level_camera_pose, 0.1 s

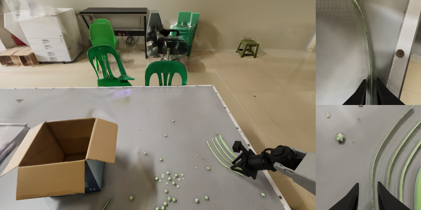R 344 644 372, -45 82 35, 61 -1 80, 25. L -326 677 126, 48 86 17, 33 0 -95, 13. Base. Camera 693, 0 63 78, 100 -1 0
R586661343455582535561499580025 L418669282548586517533500405013 B500500500

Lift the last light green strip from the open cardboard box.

R584658342453582533558500582026 L418669282548586517533500405007
